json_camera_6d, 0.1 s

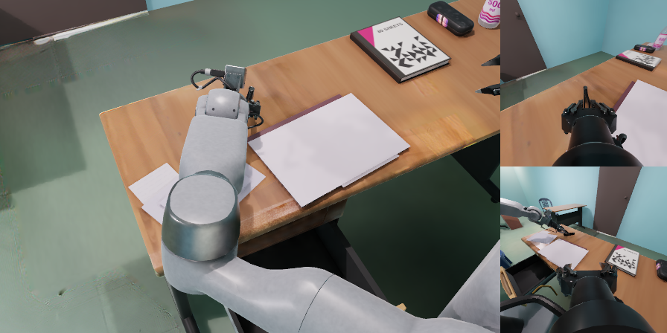R 491 -189 975, -74 8 67, 41 -73 54, 88. L -5 -155 1146, 17 -20 97, 98 17 -13, 22. Camera 846, 0 -62 -79
{"right": {"position": [0.491, -0.189, 0.975], "rotation": [-0.537, -0.674, -0.506, 0.412, -0.734, 0.540], "gripper": 0.088}, "left": {"position": [-0.005, -0.155, 1.146], "rotation": [0.139, -0.965, -0.220, 0.976, 0.171, -0.134], "gripper": 0.022}}

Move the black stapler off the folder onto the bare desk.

{"right": {"position": [0.491, -0.189, 0.975], "rotation": [-0.537, -0.674, -0.506, 0.412, -0.734, 0.540], "gripper": 0.088}, "left": {"position": [-0.005, -0.148, 1.155], "rotation": [0.137, -0.967, -0.215, 0.977, 0.168, -0.132], "gripper": 0.008}}
